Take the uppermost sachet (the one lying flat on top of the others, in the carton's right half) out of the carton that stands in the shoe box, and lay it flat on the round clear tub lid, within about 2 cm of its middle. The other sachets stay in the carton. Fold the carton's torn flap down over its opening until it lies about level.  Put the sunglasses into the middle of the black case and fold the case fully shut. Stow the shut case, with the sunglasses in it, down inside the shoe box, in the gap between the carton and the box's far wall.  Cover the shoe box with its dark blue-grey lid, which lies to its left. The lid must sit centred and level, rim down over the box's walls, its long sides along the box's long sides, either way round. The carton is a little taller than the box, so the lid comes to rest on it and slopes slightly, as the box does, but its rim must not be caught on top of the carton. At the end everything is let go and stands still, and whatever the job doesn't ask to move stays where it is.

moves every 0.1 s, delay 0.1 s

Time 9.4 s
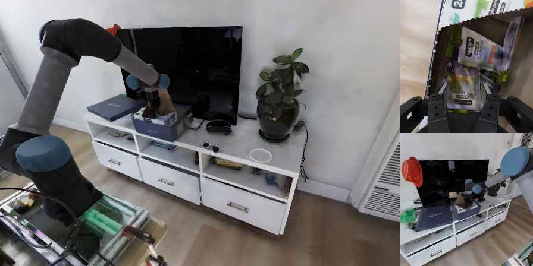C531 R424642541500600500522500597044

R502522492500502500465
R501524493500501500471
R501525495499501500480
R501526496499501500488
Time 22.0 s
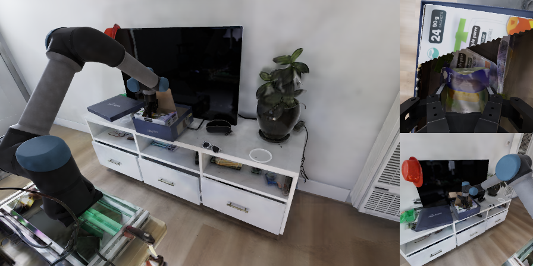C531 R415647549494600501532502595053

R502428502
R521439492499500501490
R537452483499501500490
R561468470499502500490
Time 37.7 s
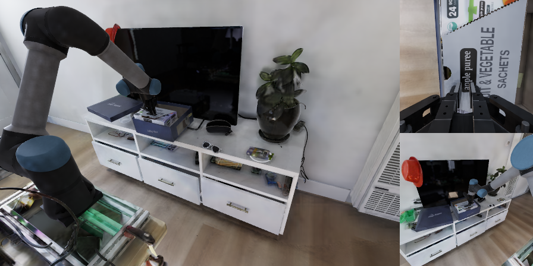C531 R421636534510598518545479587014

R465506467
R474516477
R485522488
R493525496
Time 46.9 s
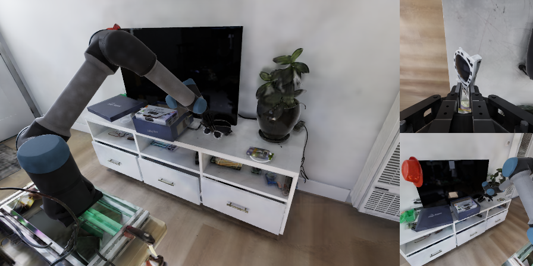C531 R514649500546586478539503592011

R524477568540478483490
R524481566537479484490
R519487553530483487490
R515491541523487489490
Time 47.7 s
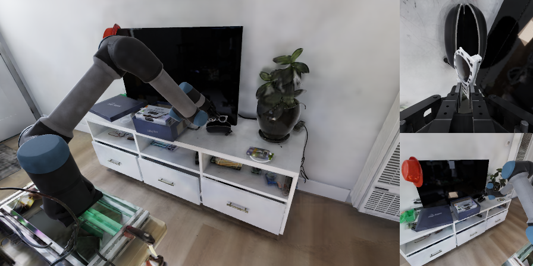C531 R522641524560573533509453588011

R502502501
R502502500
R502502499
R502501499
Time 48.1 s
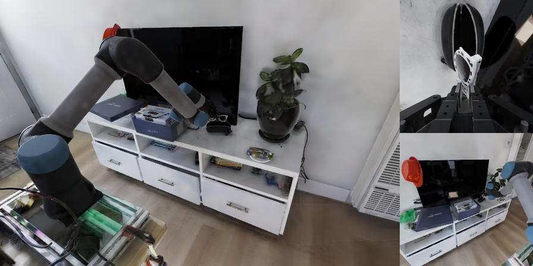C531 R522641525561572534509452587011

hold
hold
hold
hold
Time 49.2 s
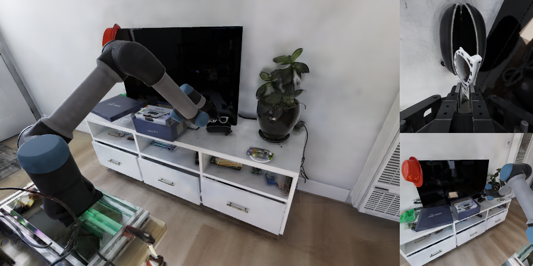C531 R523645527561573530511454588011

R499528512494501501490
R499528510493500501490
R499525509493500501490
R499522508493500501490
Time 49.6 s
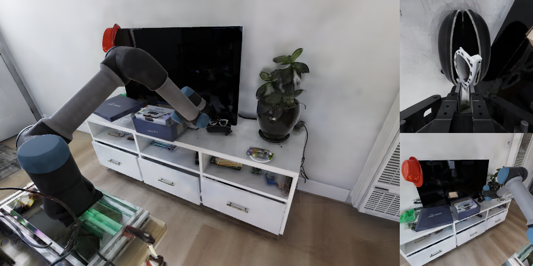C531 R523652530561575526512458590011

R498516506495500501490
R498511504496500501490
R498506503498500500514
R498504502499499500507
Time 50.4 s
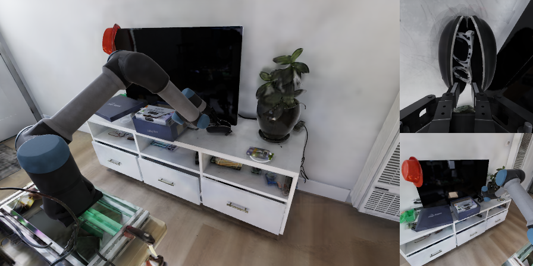C531 R523657532561576522512463592019

hold
hold
hold
hold
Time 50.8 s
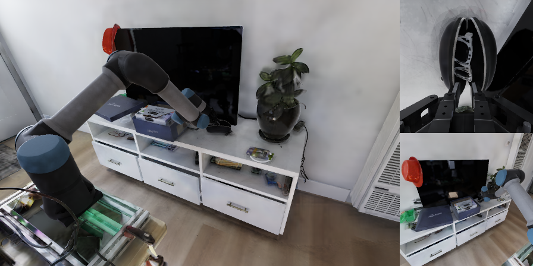C531 R523657532561576522512464592018

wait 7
R500489496
R499478492
R497474491501500502500
R494471491500499504500
R488478497500496513522
R483485502499493522522
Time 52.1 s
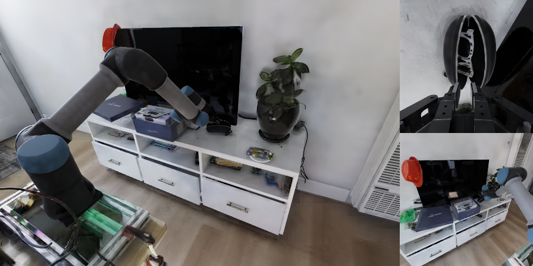C531 R522653530559577522512464593018

R478491507499491529540
R474496510499489534540
R472497512499489536540
R471497513499488536537
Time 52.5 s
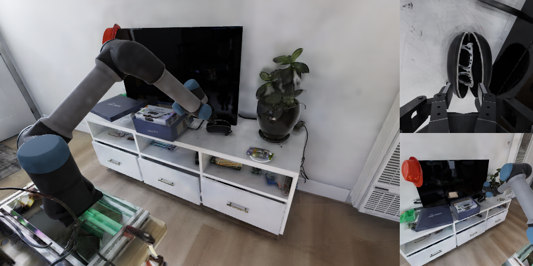C531 R516652531540589524513468594044

R475496512499490532537
R479495510499491527527
R486494507500494519522
R492494505500496512513
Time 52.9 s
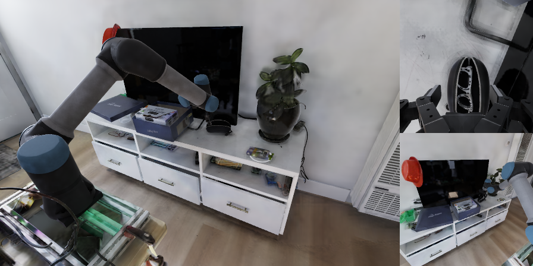C531 R510652534512596525513474596077

R496496503500498506500
R499497502500499503500
R501498501
R501499501
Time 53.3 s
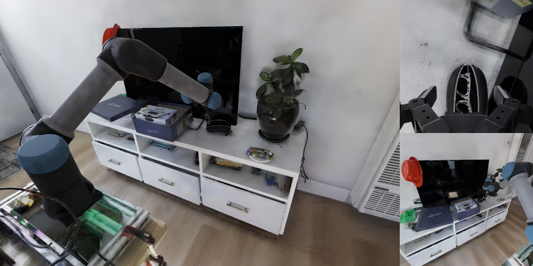C531 R508651534504597525513475596085

hold
hold
hold
hold
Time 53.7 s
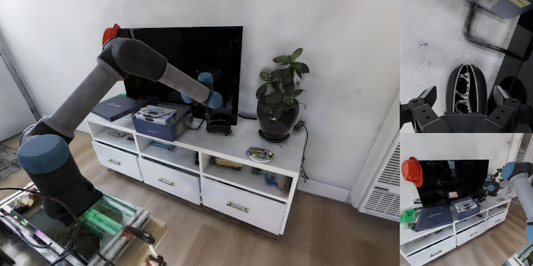C531 R508651535503597525513475596085

hold
R500513504
R499525508
R499535511500501500500
R498541513
R498537513502501500500
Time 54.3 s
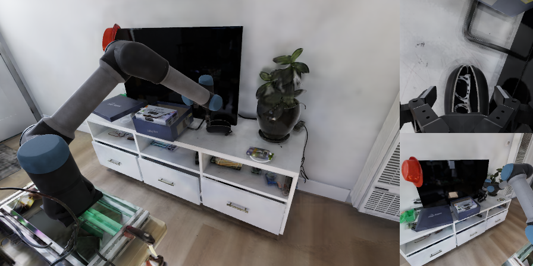C531 R508656536503597525513475596085

R498532511504501499500
R498521509509501498484
R498511508513500498484
R498505506511500498474
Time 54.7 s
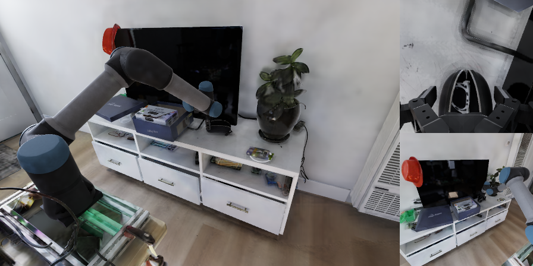C531 R508664538504596528514472595085

R499502503508500499474
R499501501505500499482
R499502500503500500490
R499502499501500500495
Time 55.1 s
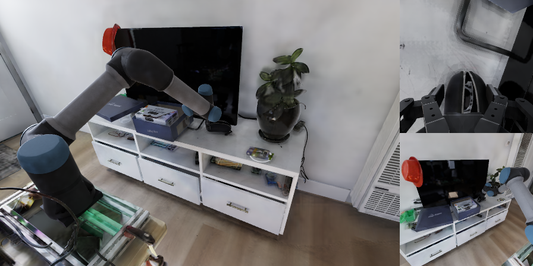C531 R508664540505593536513464592061

R499502499
R499502499
R499501499
R499501499
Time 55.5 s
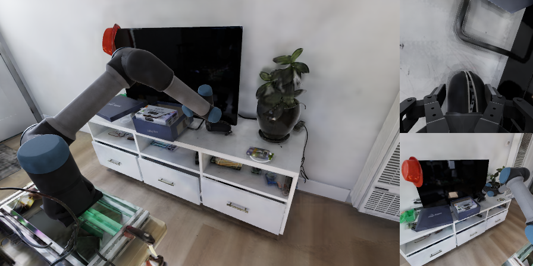C531 R508664540505593537513463592058

R499501499
R499501499
R499501499
R499500499500500500516
R499498499500500500516
R499498499499501498523
R499498499497502496523
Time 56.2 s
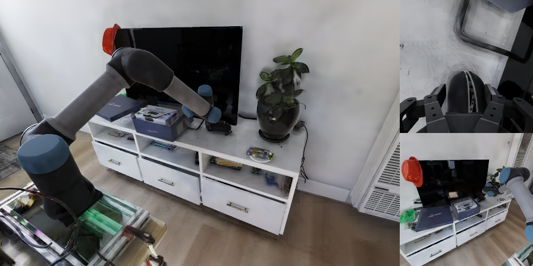C531 R508664540506593537513463592062

R500497500493505488517
R501496502490507480509
R502496503487509473506
R502496503485510469500
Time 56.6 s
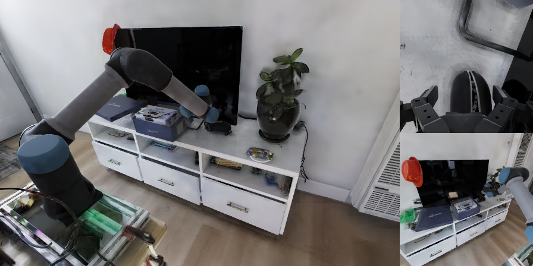C531 R508665539514594532513467593082

R501496503487509471500
R500497502488508475500
R500497502492506482500
R500497503495504489500
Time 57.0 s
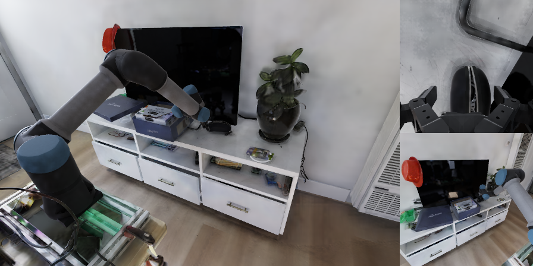C531 R509665539538591519514474596084

R500496503498502494500
R500496503499501497500
R500497503
R499497504
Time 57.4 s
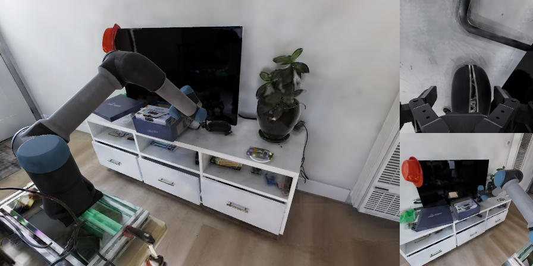C531 R509665539544588515514476596084

R499497503
R499498503
hold
hold
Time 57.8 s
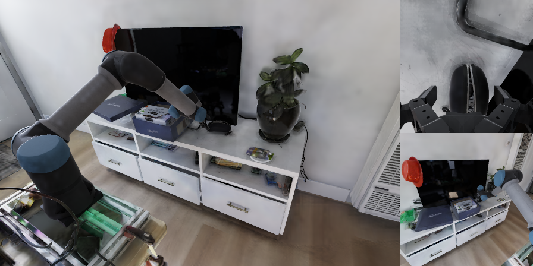C531 R509665540545588515514476596084

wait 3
R508502499
R515503500499502500500
R520506500
R522509501498503500500
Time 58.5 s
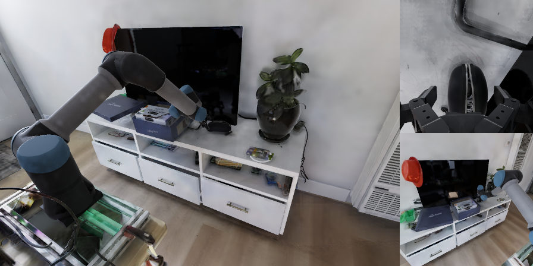C531 R510665540545588515515476596084

R520512501
R518515501
R513512500
R509509499
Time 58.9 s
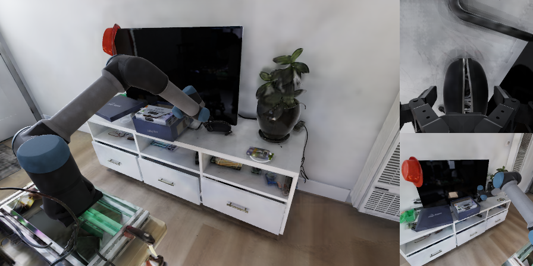C531 R514667541545588513516478596084

R506505498500500500460
R504503498500500500460
R503502498500500500460
R502501499
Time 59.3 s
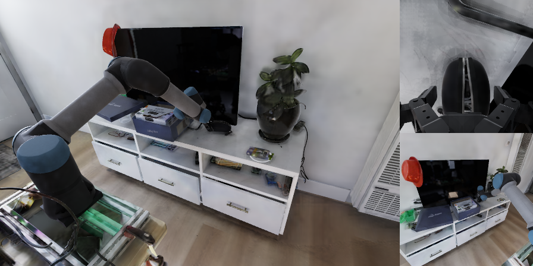C531 R515669541545588513517478596080

R502500499500500500460
R501500500500500500460
R500500500500500500460
R500500500500500500460
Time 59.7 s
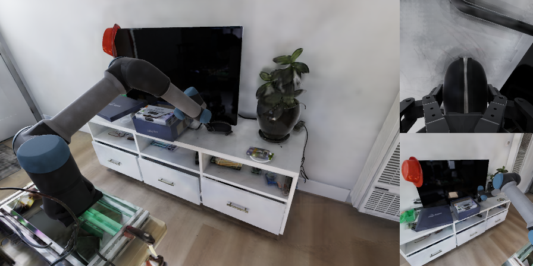C531 R516669540545588513517478596061

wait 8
R498491495500503501490
R497483489499505502490
R493470486498509506490
R490459484498511509490
R485449485497513513490
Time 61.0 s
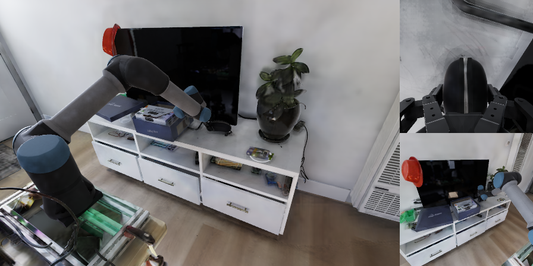C531 R515666538543589510520479596061

R482443486497515517490
R482447489497513516490
R484453491498512514490
R489465495499508509490
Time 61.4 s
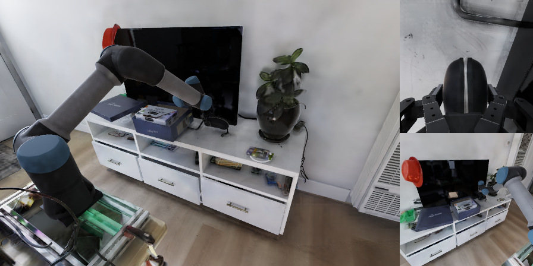C531 R511655535533594503533485593061

R494476497500505506490
R497484499500503503490
R500489500
R501491501
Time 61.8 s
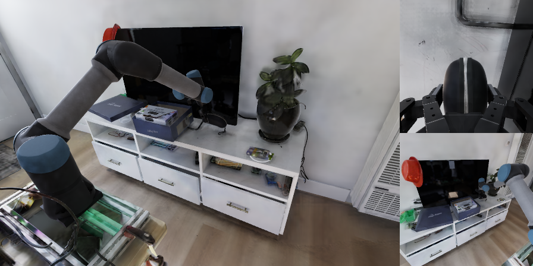C531 R509650534527596501539489591061

R501492501
R501493501
R501495501
R501497501
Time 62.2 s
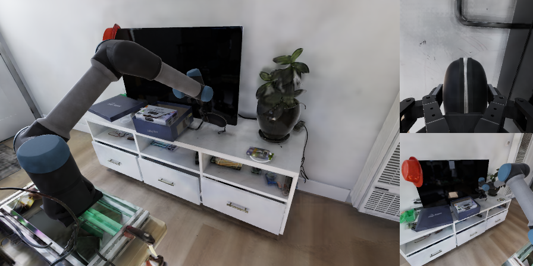C531 R509649534526596501540489591061

hold
hold
hold
R500502500
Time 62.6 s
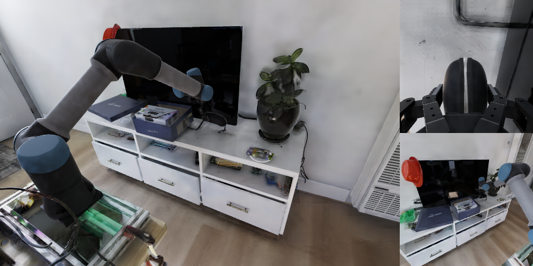C531 R509648534527596501540488591061

R500502500
R500502500
R500502499
R500502499
R499502499
R495491502500500502490
R490479505501500503490
R481456511502500506490
R474434518504500509490
R462422526505500511490
R452417532506500513490
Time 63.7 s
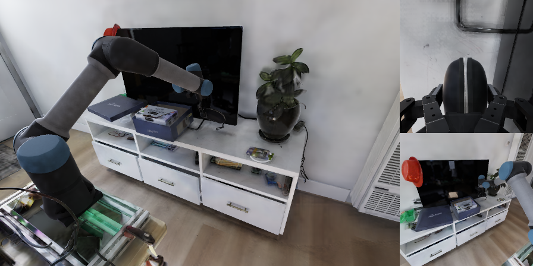C531 R506640536522597502540489591061

R437429540506500515490
R425442546507500516490
R415460551507500516490
R408474554507501516490
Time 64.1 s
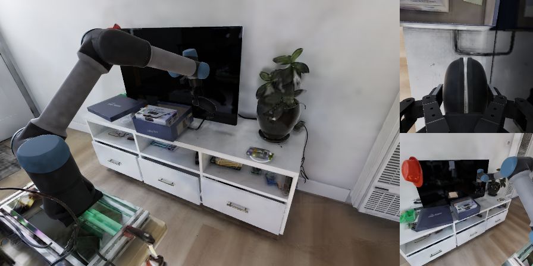C531 R493624545511599507542489590061

R404483556506501516490
R402489557506501516490
R403493556506500516490
R405496554506500515490
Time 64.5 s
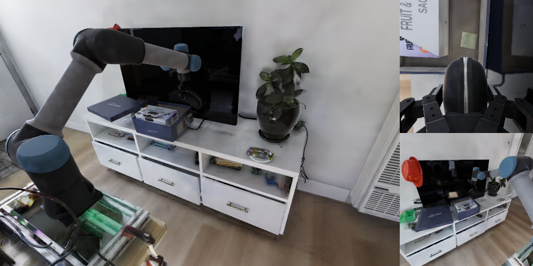C531 R471619558498599512544490589061

R414497549505500514490
R423498543505500512490
R439499534503500510490
R452500526503500508490
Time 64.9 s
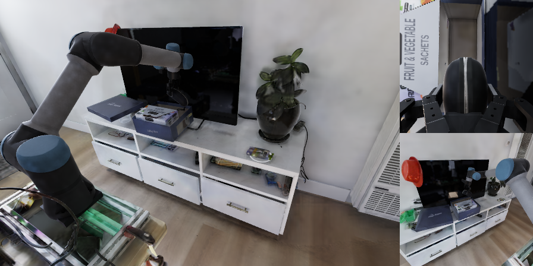C531 R451618570486598517545491589061

R467500517501500505490
R479501511501500503490
R487501506
R492501503
